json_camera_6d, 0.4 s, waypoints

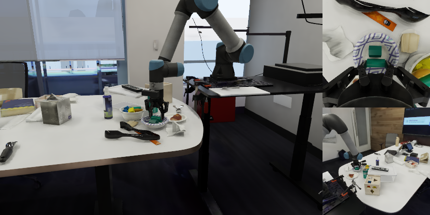R -25 49 1334, 0 96 29, -89 -13 44, 57. Camera 478, -1 -96 -29
{"arm": {"position": [-0.025, 0.049, 1.334], "rotation": [-0.455, 0.257, -0.853, -0.891, -0.130, 0.436], "gripper": 0.057}}

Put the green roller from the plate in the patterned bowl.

{"arm": {"position": [-0.026, 0.060, 1.337], "rotation": [-0.455, 0.256, -0.853, -0.890, -0.131, 0.436], "gripper": 0.017}}
